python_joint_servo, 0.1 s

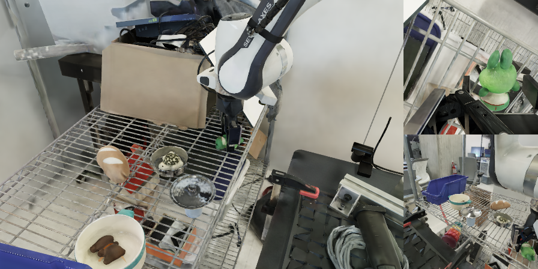R joints -35 42 8 -116 -14 157 -50, 526 -246 16, 0 1 -100, -56 83 1, 66. Camera 286 401 564, 36 -71 -61, -89 -45 0
arm.servo_j([-0.606, 0.728, 0.148, -2.025, -0.237, 2.737, -0.874])
arm.gripper.move(0.066)

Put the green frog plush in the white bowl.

arm.servo_j([-0.605, 0.727, 0.146, -2.025, -0.238, 2.738, -0.866])
